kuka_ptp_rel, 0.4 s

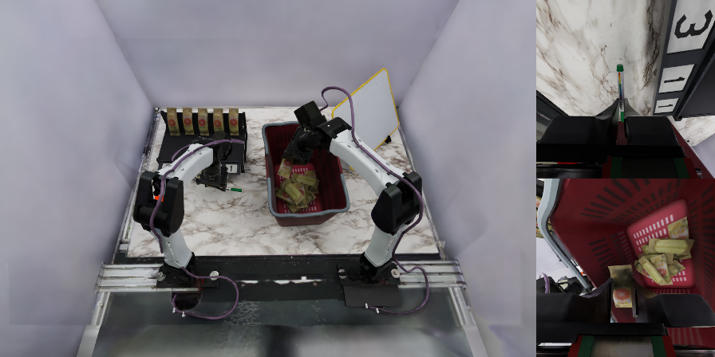R joints 32 103 97 -53 -1 58, 356 -46 192, 41 29 -87, -35 -83 -44, 31. L joints -18 102 74 -62 -10 -99, 306 201 73, 5 17 -98, 99 -16 3, 9. Camera -170 39 957, 50 -1 -87, -1 -100 0

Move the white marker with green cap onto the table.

R: GRIP(26.4)
L: PTP_REL {A1 -0.55, A2 0.03, A3 -3.94, A4 1.08, A5 -0.28, A6 0.07}
L: GRIP(0.0)
